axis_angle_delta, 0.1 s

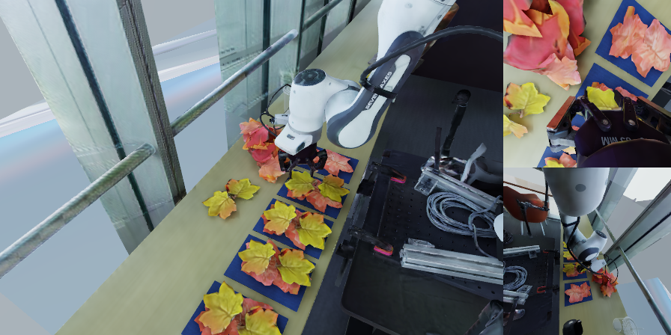R 540 -10 39, -2 -11 -99, -87 -48 7, 63. Camera 345 637 682, 37 -64 -68, -87 -50 0

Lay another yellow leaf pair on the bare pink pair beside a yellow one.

position: 0.8 -0.1 -0.8; rotation: -0.49 -0.87 0.09 1.6; gripper: 8.6
